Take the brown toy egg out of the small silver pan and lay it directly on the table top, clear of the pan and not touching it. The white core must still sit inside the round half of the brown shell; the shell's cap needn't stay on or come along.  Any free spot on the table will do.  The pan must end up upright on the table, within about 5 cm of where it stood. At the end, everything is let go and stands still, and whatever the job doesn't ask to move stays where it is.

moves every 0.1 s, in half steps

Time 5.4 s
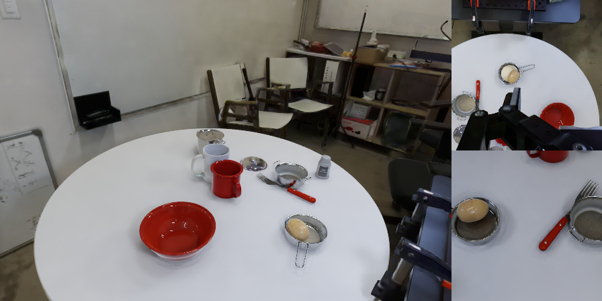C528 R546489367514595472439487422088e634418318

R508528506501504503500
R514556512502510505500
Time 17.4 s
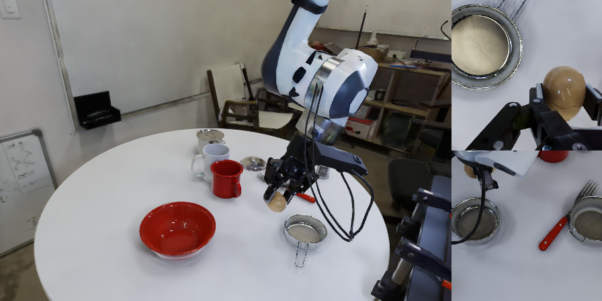C528 R531604382463592488412461472044e580445351

R431542525
R430550527
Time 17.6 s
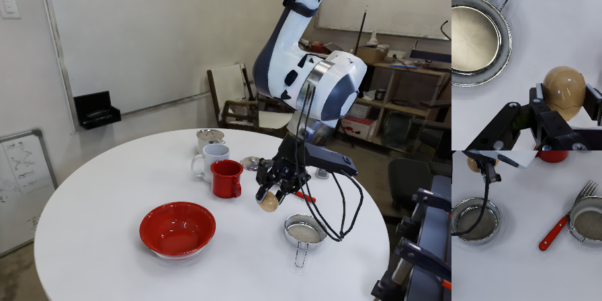C528 R526606383463592488412461472044e577447352

R440548525
R456552520
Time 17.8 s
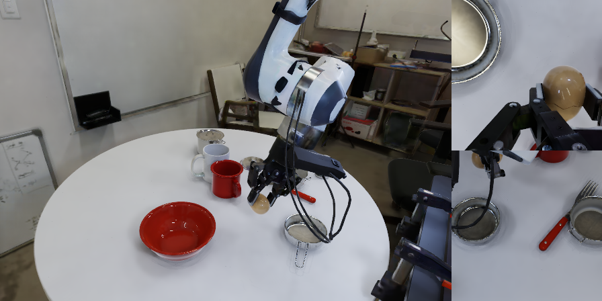C528 R522609384463592488412461472044e575450353

R470552514
R480550512
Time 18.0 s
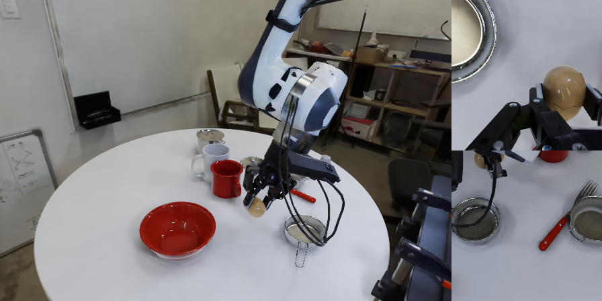C528 R521612385464592488412462472044e573453353

R484546510
R486538511
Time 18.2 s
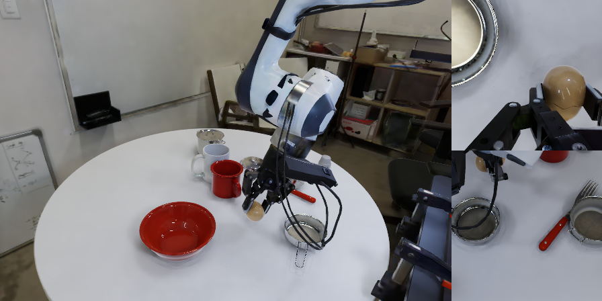C528 R520615385464593487412462472044e571456354

R486528511
R486524509
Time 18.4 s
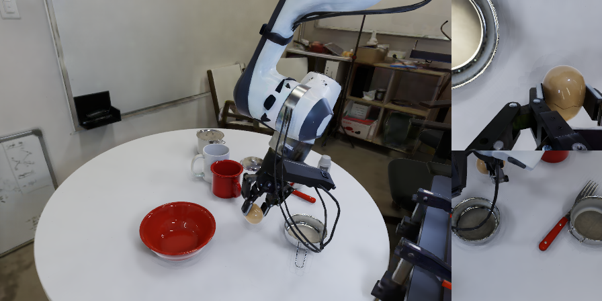C528 R520617385465593487412462472044e570457355

R489522508
R489524508
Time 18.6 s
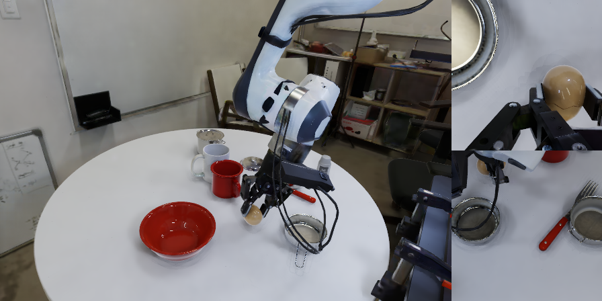C528 R520618385465593487411462473044e570458355

R492524507
R492520507
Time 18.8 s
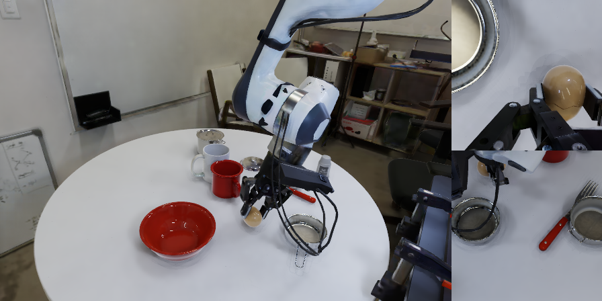C528 R520619385465593487411462473044e569459355

R492514507
R491510509
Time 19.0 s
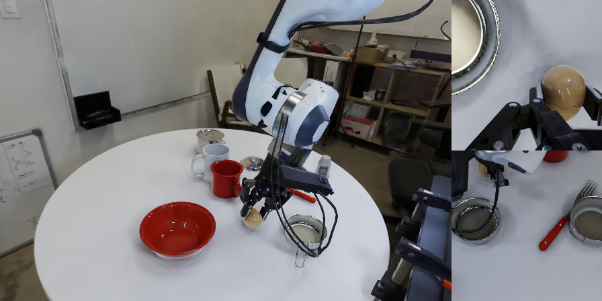C528 R520620385465593487411463473044e569460356

R489506508
R492504507
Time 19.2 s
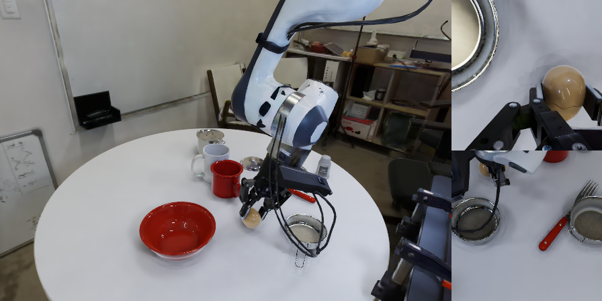C528 R519621386464593488411462473044e569461356

R495504502
hold
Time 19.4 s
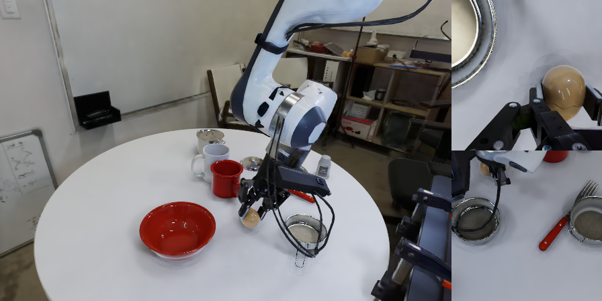C528 R519621386464593489412462472044e568461356

hold
hold
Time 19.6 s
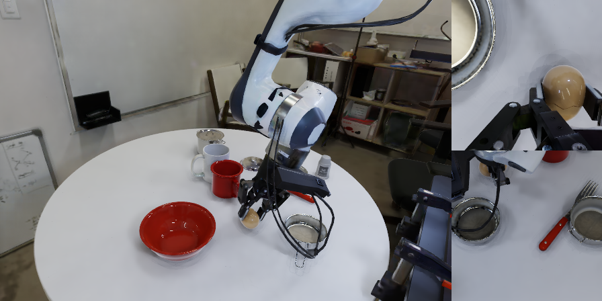C528 R518621386464593489412462472044e568461355

hold
hold
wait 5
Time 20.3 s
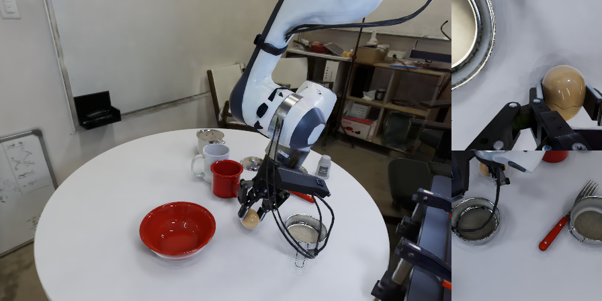C528 R518621386464593489412463472044e568461355

R503498504500500500519
R502498501500500500519
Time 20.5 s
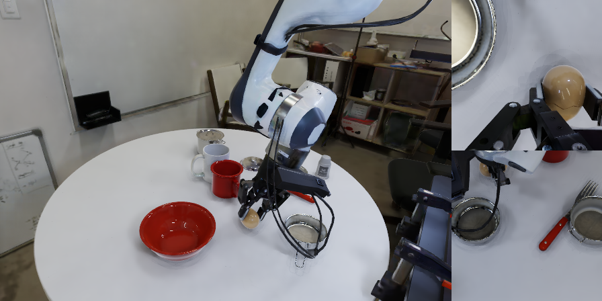C528 R519621386464593489412463472047e568461355

R502496501500500500519
R503494499498500499512
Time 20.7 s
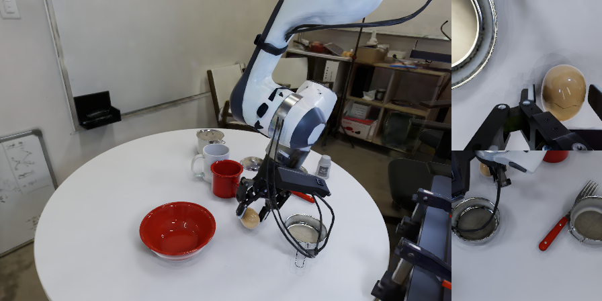C528 R519621386464593489412463472061e568461355

R508478502
R514460503
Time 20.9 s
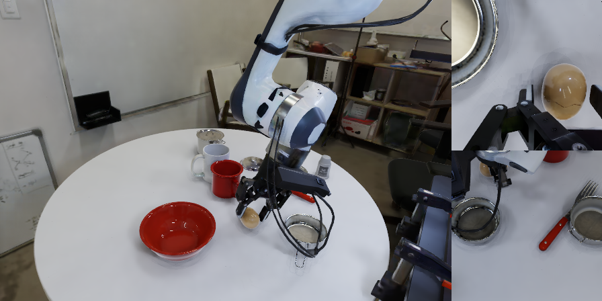C528 R519621387464593490411463472063e568461355

R522420505498500499519
R530386499498500499519
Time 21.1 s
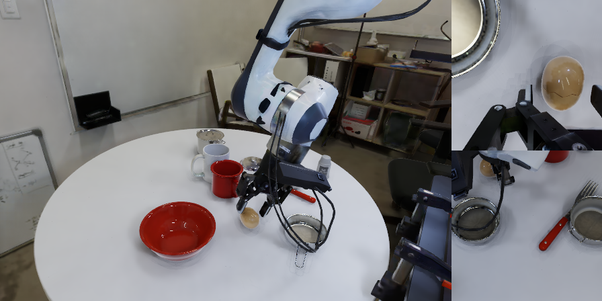C528 R519617389464593490411463472070e570458355

R530366495496500500523
R527358487496500500513
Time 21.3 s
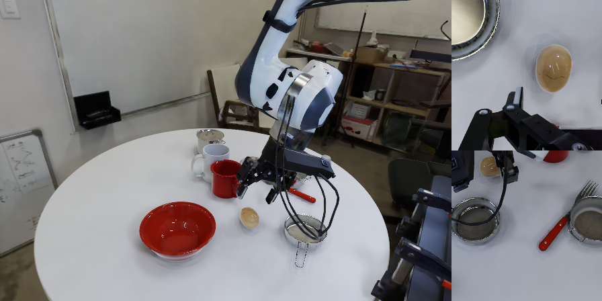C528 R520611390464593491412463471083e572454354

R524394479494500499505
R522432471494500499500
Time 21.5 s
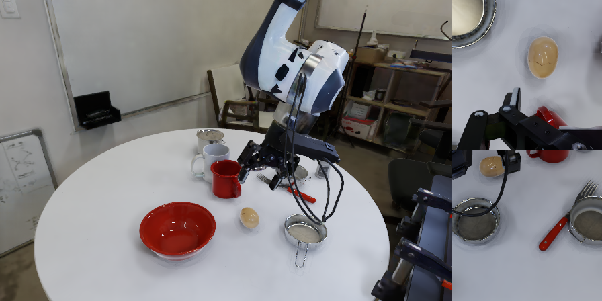C528 R521601391464593492412463471088e577446350

R519468467492500498500
R517490471492500498500
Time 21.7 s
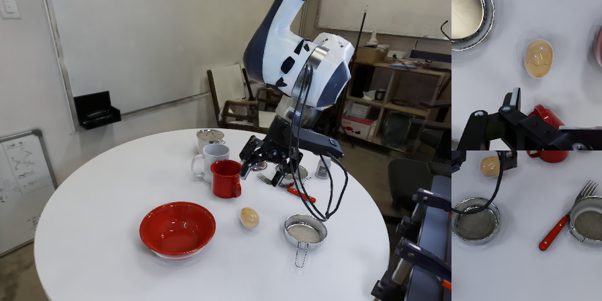C528 R521599390464593492412463472088e579444349

R514496478492498498500
R511496483492498498500
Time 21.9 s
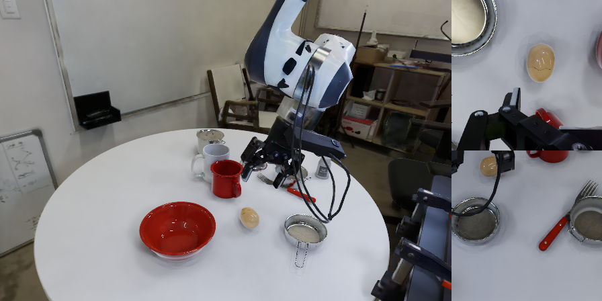C528 R522599389464593491411463472088e579444349

R506494488
R502492492
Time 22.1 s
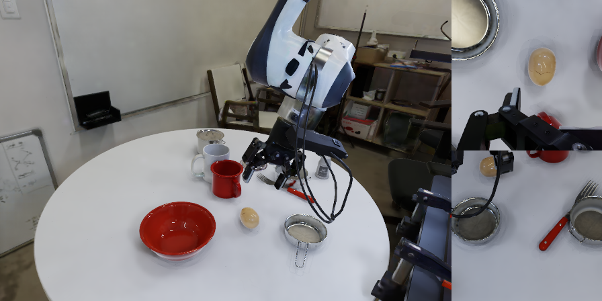C528 R523599388465593489411463472088e579443349

R500492496
R499494497
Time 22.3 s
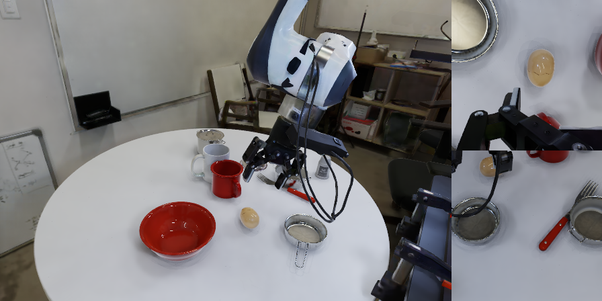C528 R523599388465593488411463472088e580443349

hold
hold
